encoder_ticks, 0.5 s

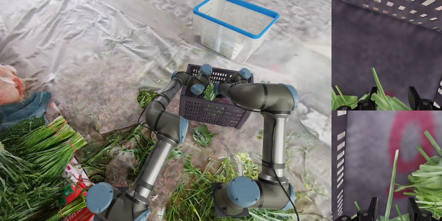R joints -95 -146 -78 -37 115 85, 760 -396 95, 16 38 -91, -99 1 -17, 44. L joints -120 -168 -24 -69 92 -119, 757 -266 114, 17 -1 -99, 99 0 17, 44. Camera -144 24 1237, 56 -1 -83, -4 -100 -1
963,383,1156,1626,3354,3013,44,686,136,1774,1263,3098,693,44

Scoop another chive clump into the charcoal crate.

966,356,1167,1641,3366,3011,44,686,112,1791,1265,3096,692,44
